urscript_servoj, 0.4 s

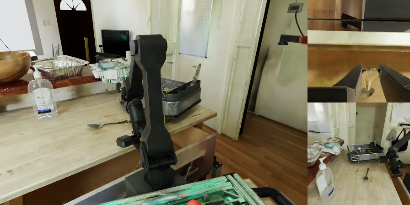R joints -15 102 45 -52 6 165, 165 -65 -9, -36 -1 -93, -2 100 -1, 16. Camera -337 258 451, 75 -54 -39, -58 -81 0
servoj([-0.2692, 1.7866, 0.7780, -0.9102, 0.1113, 2.8715])
rq_move(209)

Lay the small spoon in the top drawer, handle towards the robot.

servoj([-0.2845, 1.7961, 0.7405, -0.8292, 0.1086, 2.8549])
rq_move(255)
